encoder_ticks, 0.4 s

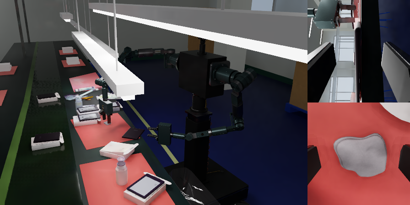R joints -3 70 133 49 -55 54 14, 637 -352 35, 0 0 -100, 7 -100 0, 77. L joints -61 -107 129 -84 50 -18 71, 426 -65 5, 69 -73 0, -1 -1 -100, 45. Torso joints 25. Base. Camera 1289 1513 883, -46 -82 -34, -87 49 0
2016,2841,3559,2603,1419,2661,2205,77,1350,831,3514,1091,2622,1842,2860,45,25,0,0,2048

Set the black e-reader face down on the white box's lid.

2015,2836,3558,2609,1417,2653,2205,76,1350,831,3514,1091,2622,1842,2860,44,25,0,0,2047
